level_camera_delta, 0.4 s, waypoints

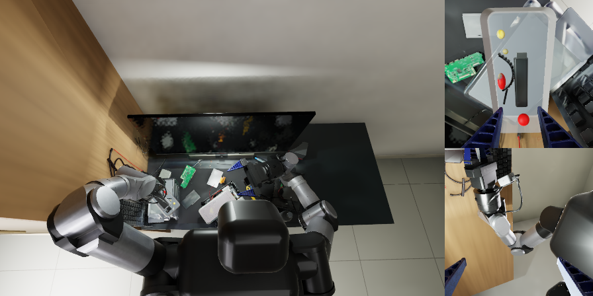R 50 913 211, -90 -26 -35, 36 0 -93, 103. L -294 1023 188, 0 100 1, -72 1 -69, 42. Camera 1253, 0 93 37, 100 0 0

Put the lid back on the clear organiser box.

R500500500500500500501 L520476481499501500520
